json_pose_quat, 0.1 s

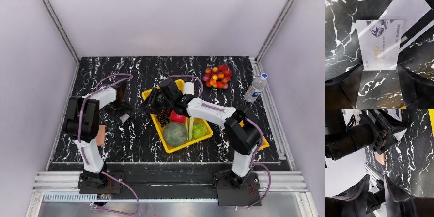R 298 119 164, 34 77 -54, -7 -55 -83, 23. L 326 236 15, 11 13 -99, 78 -63 0, 59. Camera -172 14 963, 50 1 -86, 0 -100 -1
{"right": {"position": [0.298, 0.119, 0.164], "rotation": [0.463, -0.869, 0.114, -0.135], "gripper": 0.023}, "left": {"position": [0.326, 0.236, 0.015], "rotation": [0.035, -0.899, -0.430, -0.077], "gripper": 0.059}}

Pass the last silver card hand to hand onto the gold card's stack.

{"right": {"position": [0.298, 0.118, 0.164], "gripper": 0.024}, "left": {"rotation": [0.035, -0.899, -0.430, -0.078], "gripper": 0.051}}
